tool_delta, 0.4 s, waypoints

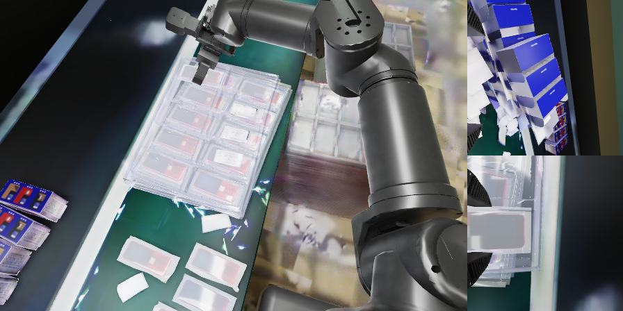R -97 684 614, -34 92 19, 26 -10 96, 54. L -201 393 -414, -68 58 45, 54 -1 84, 94. Camera 766, 0 89 45, 100 0 0

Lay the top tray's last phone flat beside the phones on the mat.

R498503504510500505461
